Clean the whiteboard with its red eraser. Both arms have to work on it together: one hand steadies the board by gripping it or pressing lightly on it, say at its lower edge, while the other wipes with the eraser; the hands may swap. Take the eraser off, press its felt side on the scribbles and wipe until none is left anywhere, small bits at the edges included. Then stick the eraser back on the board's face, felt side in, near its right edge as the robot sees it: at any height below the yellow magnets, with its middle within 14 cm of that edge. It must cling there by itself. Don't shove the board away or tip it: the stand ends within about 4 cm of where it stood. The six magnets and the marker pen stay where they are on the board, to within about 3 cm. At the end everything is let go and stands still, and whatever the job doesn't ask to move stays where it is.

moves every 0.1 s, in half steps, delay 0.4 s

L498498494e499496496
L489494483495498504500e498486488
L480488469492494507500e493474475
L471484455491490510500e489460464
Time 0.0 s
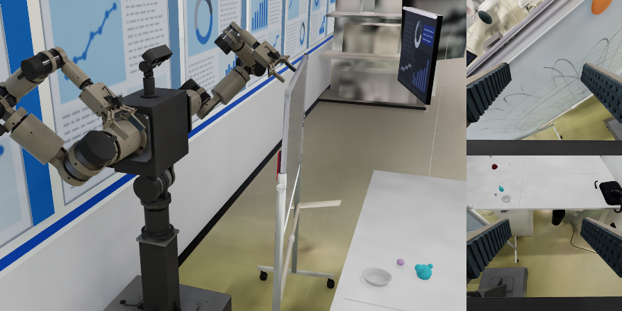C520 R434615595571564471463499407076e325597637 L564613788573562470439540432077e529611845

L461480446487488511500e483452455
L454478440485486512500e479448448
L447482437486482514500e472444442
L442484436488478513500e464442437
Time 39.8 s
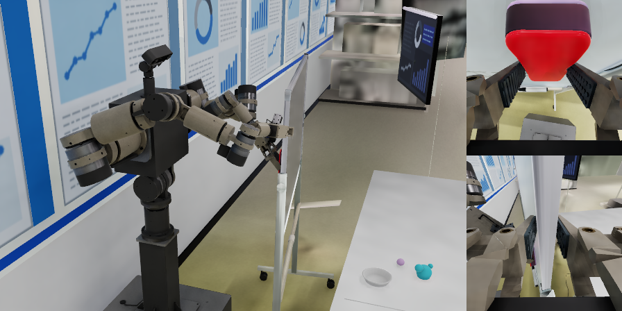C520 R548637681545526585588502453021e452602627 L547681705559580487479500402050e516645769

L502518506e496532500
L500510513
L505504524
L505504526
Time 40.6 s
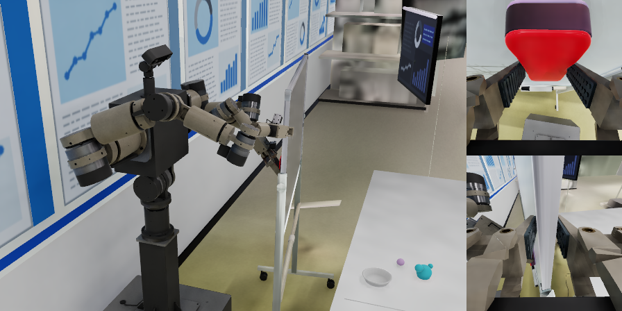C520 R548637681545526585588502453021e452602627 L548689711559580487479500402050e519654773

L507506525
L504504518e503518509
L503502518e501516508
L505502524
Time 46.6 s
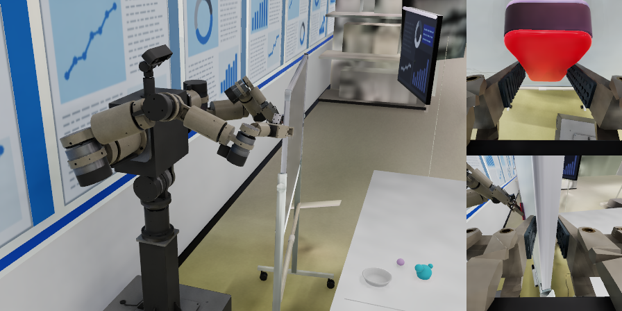C520 R548637681545526585588502453021e452602627 L565684791559580487479500402050e533665843

L506498528
L506498528
L506498528
L505498526
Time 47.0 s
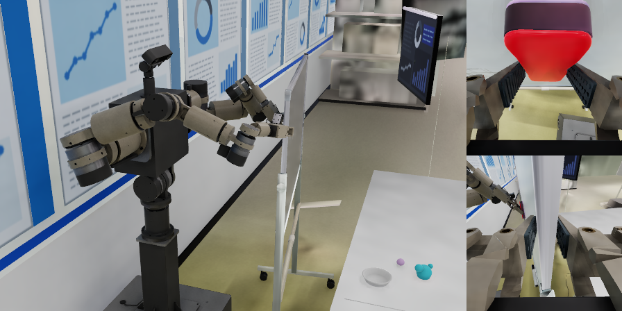C520 R548637681545526585588502453021e452602627 L566684796559580487479500402050e532666847

L504500518
L503502518
L505502524e486494537
L506500528e483492540
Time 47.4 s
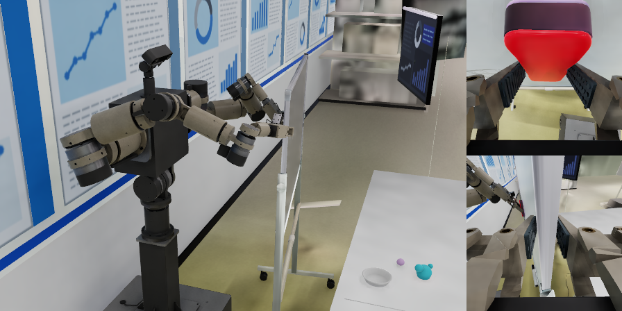C520 R548637681545526585588502453021e452602627 L568683802559580487479500402050e530667852

L507500530
L506502528
L506500528
L505500526
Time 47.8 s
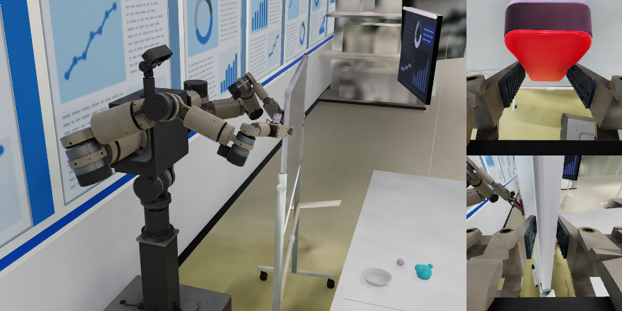C520 R548637681545526585588502453021e452602627 L569683807558580487479500402050e527666858

L505502526
L503502520
L503502520
L505504524
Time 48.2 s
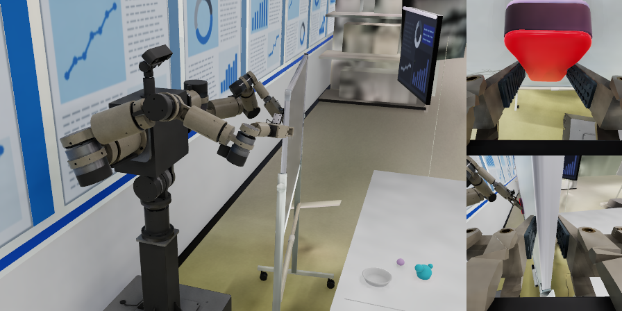C520 R548637681545526585588502453021e452602627 L570683813559580487479500402050e524667864

L505506526
L506504528
L506504528
L505506526
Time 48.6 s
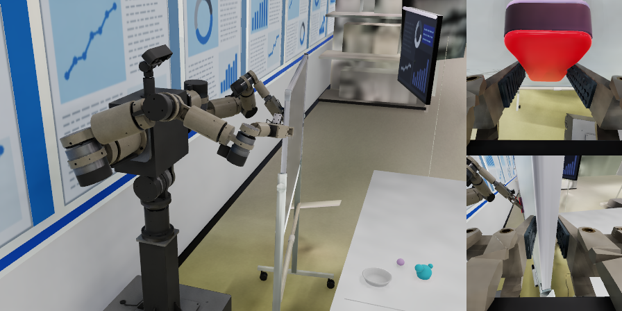C520 R548637681545526585588502453021e452602627 L571683818559580487479500402050e520667868

L503504526
L504504528
L504504518
L504506518
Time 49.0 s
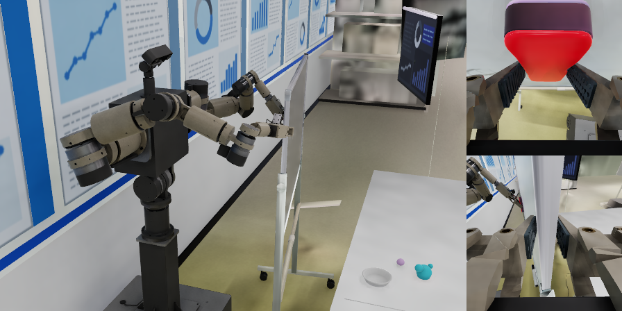C520 R548637681545526585588502453021e452602627 L572684823559580487479500402050e516668873

L505508524
L503508526
L503508526e482512509
L505510526e481514507
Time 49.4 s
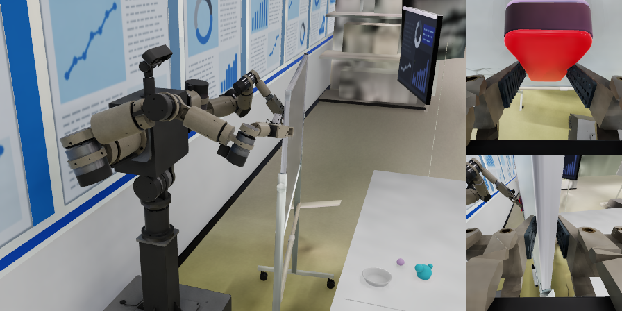C520 R548637681545526585588502453021e452602627 L574685828559580487479500402050e513669877

L505512524
L503508526
L504508528
L504506518
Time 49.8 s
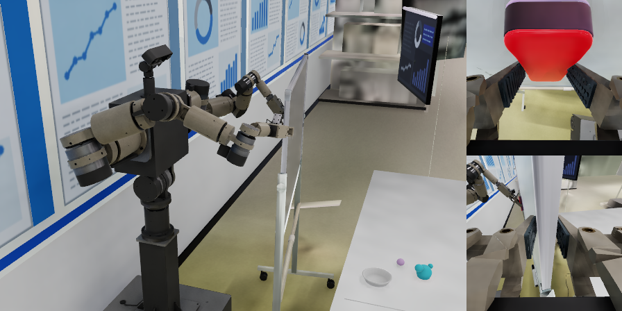C520 R548637681545526585588502453021e452602627 L575687834559580487479500402050e508670880

L503506518
L505508524
L505510526
L503510526
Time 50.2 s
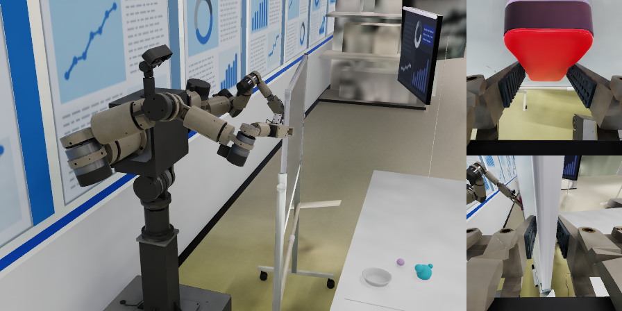C520 R548637681545526585588502453021e452602627 L576688839559580487479500402050e504671884

L504508528
L505508526
L505508526
L503508526
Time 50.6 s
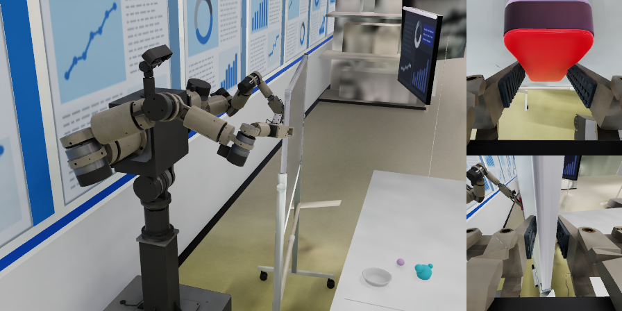C520 R548637681545526585588502453021e452602627 L577690844559580487479500402050e500670886

L503506518
L502512516
L503518520
L504520522
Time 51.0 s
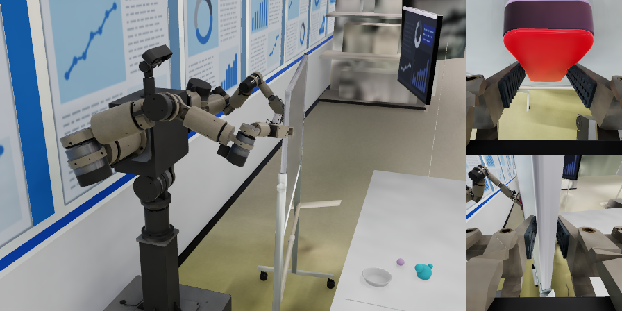C520 R548637681545526585588502453021e452602627 L578691849559580487479500402050e495670889

L503520520
L501518521
L502518523
L504520522
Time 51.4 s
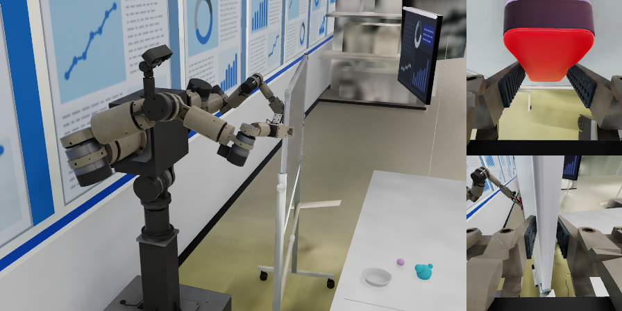C520 R548637681545526585588502453021e452602627 L579694853559580487479500402050e491669892

L503520520
L501514515
L499518503
L498524494
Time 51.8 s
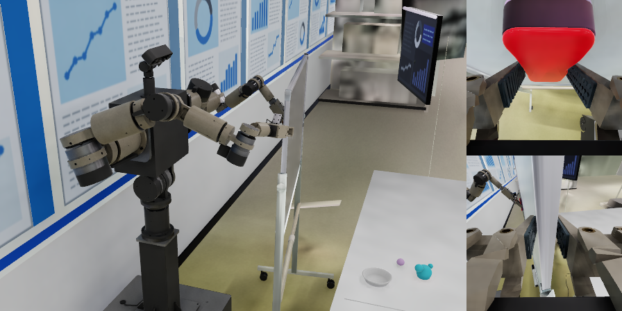C520 R548637681545526585588502453021e452602627 L580698858559580487479500402050e487668894

L495526493
L495528493
L495528493
L497526493
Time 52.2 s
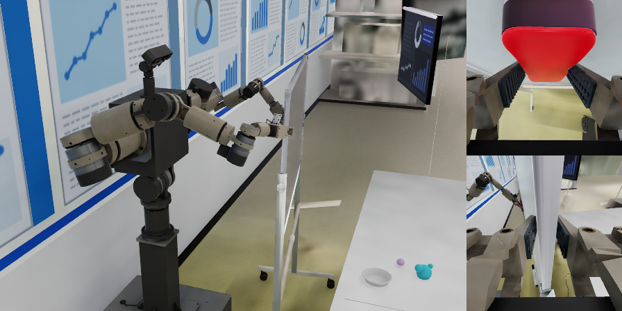C520 R548637681545526585588502453021e452602627 L580701860559580487479500402050e484667896

L497526493
L497528491
L496520495
L495510487
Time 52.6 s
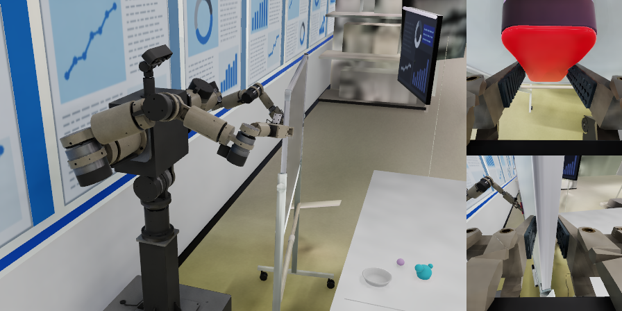C520 R548637681545526585588502453021e452602627 L580707858559580487479500402050e481667897

L493504477
L495504474
L495504474
L494504472
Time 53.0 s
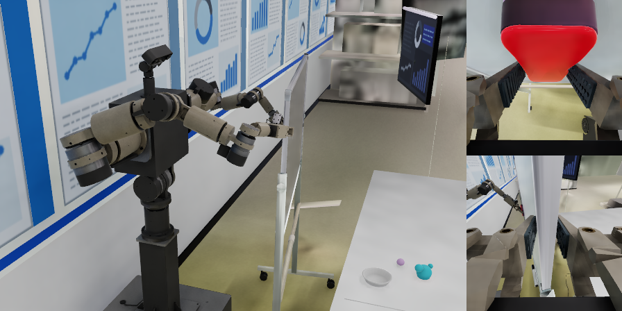C520 R548637681545526585588502453021e452602627 L579712856559580487479500402050e481667897

L495502474
L495502474
L495504474e512522485
L497502482e508520486
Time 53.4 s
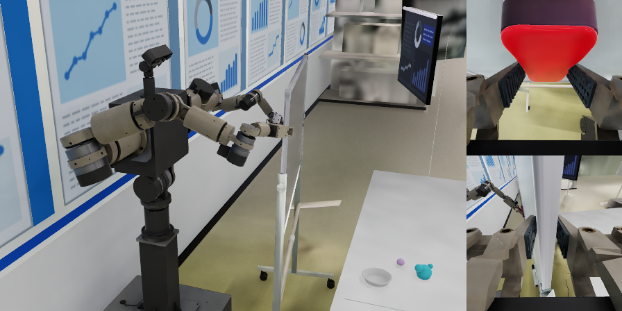C520 R548637681545526585588502453021e452602627 L578713850559580487479500402050e483669896

L493504481
L495496476
L497494474
L495494474
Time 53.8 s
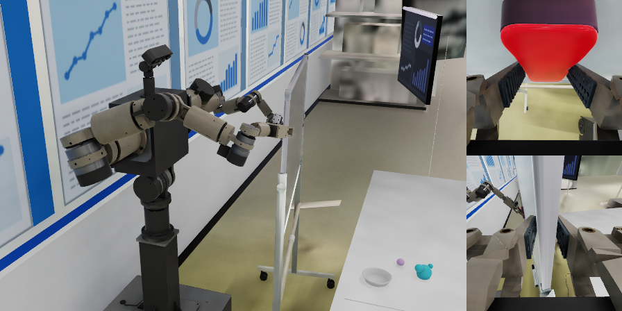C520 R548637681545526585588502453021e452602627 L577713845559580488479500402050e485672893

L494494472
L496494472
L497494474
L495494474e521524475
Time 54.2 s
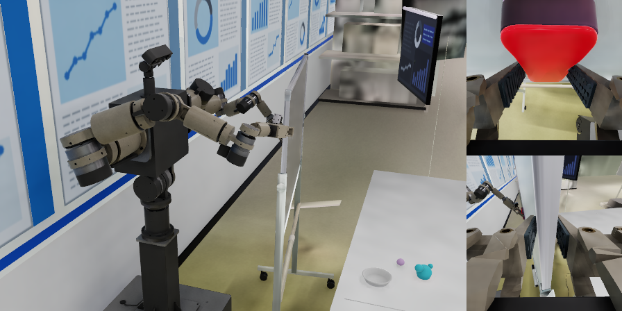C520 R548637681545526585588502453021e452602627 L575712840558580487479500402050e489674891

L497496482e515524477
L496498478
L495496474
L495496474
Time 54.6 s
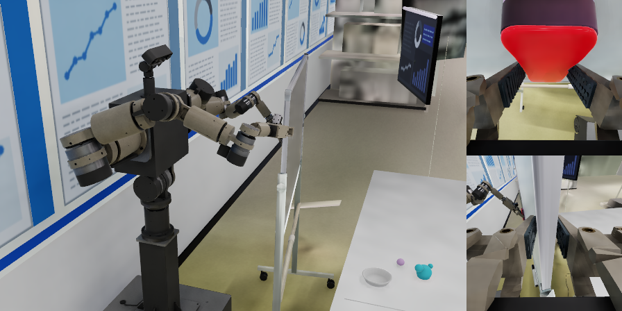C520 R548637681545526585588502453021e452602627 L574711834559580488479500402050e493677887

L495496474
L494496472
L496496472e522522466
L497494474e521524464
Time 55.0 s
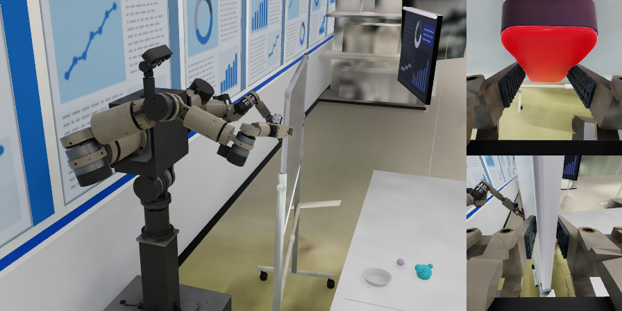C520 R548637681545526585588502453021e452602627 L573710829559580487479500402050e497681882

L493496470
L497496480
L497500480
L495500476
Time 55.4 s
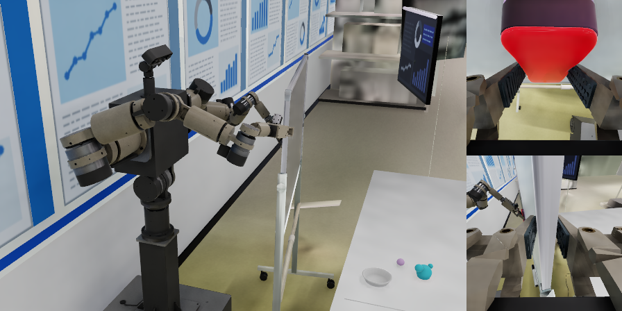C520 R548637681545526585588502453021e452602627 L572709824559580488479500402050e502684877

L495500474e516520462
L494500472e516524458
L493502469
L495500470
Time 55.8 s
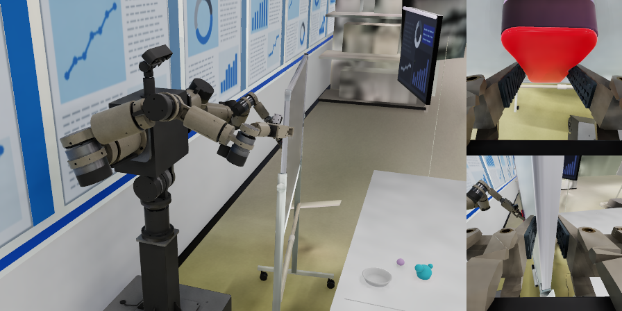C520 R548637681545526585588502453021e452602627 L571709819559580487479500402050e505686872

L496500472
L495500474
L496500482e507516467
L497500480e507516467
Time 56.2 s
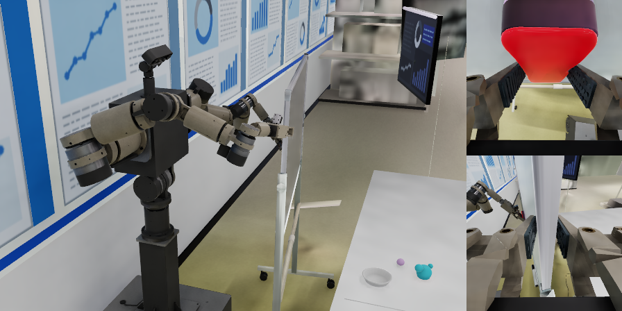C520 R548637681545526585588502453021e452602627 L570709813559580487479500402050e509689864

L495502474
L494502472
L494502472
L494502472
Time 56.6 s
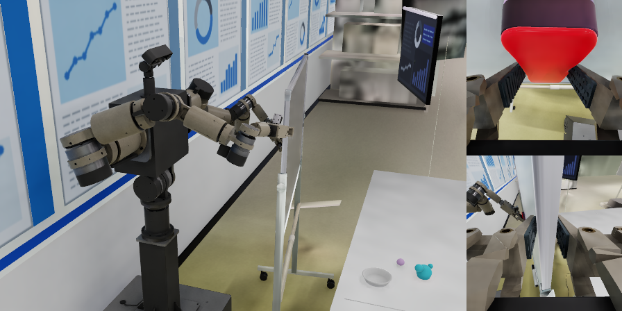C520 R548637681545526585588502453021e452602627 L569709808559580487479500402050e512692858

L494502472
L494502472e506512464
L495502474e505512462
L495502481
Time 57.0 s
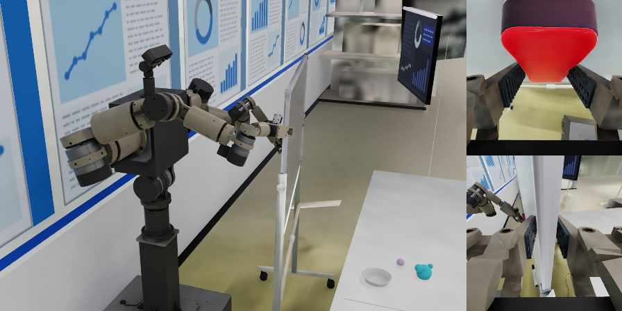C520 R548637681545526585588502453021e452602627 L568709802559580487479500402050e514693852

L495502481
L495502476
L495504474
L494504472
